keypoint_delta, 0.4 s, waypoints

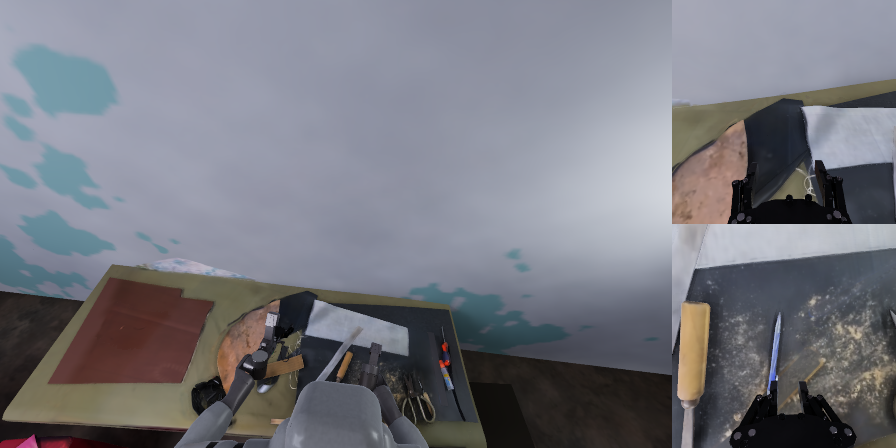R 164 1402 412, 9 97 24, 95 -1 -33, 24. L -219 1249 600, 22 50 84, 97 0 -26, 68. Camera 1454, 1 71 70, 100 -1 0

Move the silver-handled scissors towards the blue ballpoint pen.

R599465470484502496515495515 L500500500504500499496500501
